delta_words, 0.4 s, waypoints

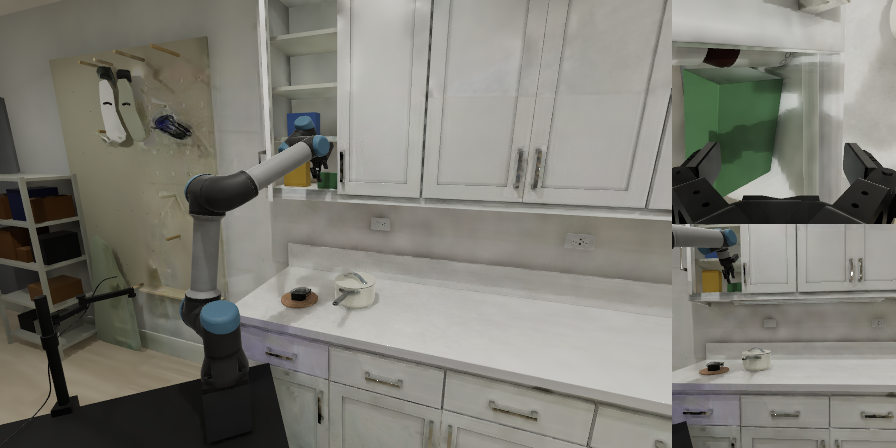R -62 102 1511, 25 76 60, -29 65 -70, 85. Camera 724, 0 22 97, 100 0 0

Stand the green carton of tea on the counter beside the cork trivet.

R right 9 down 8 away 92 tipnear 1 cw 10 open 1
